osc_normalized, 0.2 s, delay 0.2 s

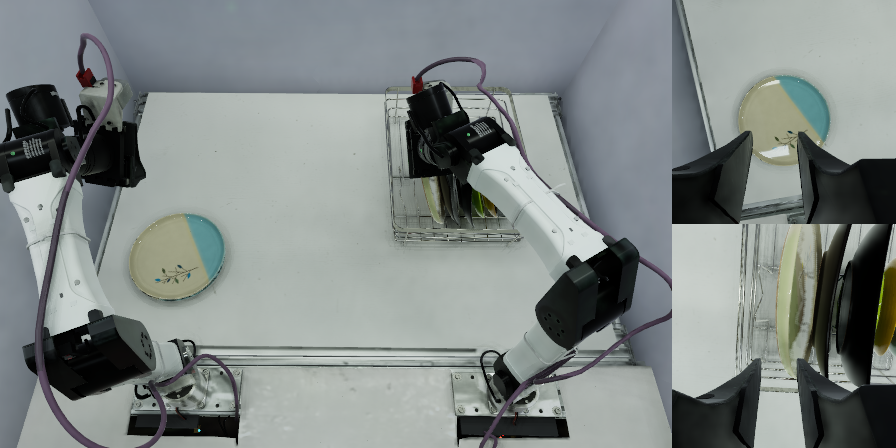R 375 -144 235, 64 1 -76, 10 -99 7, 28. L 307 378 308, 69 -13 -72, -18 -98 0, 36. Camera -164 16 962, 49 1 -87, 1 -100 0

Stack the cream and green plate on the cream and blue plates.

[0.042, 0.000, -0.052, 0.000, 0.000, 0.000, 0.35, 0.000, 0.000, 0.000, 0.000, 0.000, 0.000, 0.18]
